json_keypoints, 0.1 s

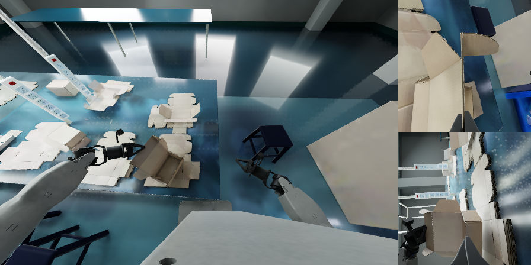R 365 -157 149, 61 77 -18, -11 -14 -98, 0. L 406 354 233, 43 -76 -49, -27 -62 73, 2. Base. Camera 161 61 762, 54 0 -84, 0 -100 0
{"right": {"points": [292.6, -249.9, 171.0, 366.5, -155.6, 159.0, 364.3, -158.4, 139.3]}, "left": {"points": [354.9, 445.3, 291.1, 403.4, 346.9, 241.0, 409.5, 360.9, 224.6]}, "base": [0.0, 0.0, 0.000]}

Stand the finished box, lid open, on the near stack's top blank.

{"right": {"points": [292.6, -249.9, 171.2, 366.5, -155.6, 159.2, 364.3, -158.5, 139.5]}, "left": {"points": [352.3, 454.7, 282.7, 401.6, 357.6, 231.2, 407.0, 370.1, 216.6]}}
